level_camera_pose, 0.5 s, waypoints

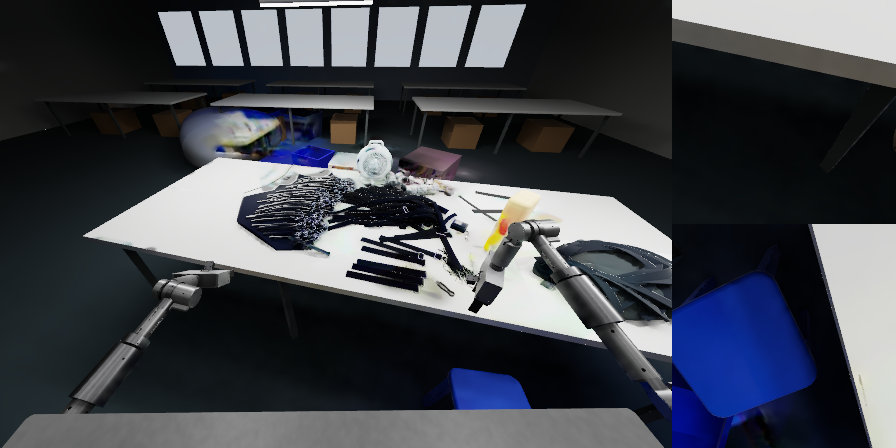R 469 672 456, -1 100 0, 55 1 84, 78. L -451 693 588, 0 67 75, 100 0 0, 78. Base. Camera 801, 0 61 79, 100 0 0
R617668364499600500555501584078 L387673397500567575600500500078 B500500500

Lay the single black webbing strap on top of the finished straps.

R617668364498600500555501583078 B526501514
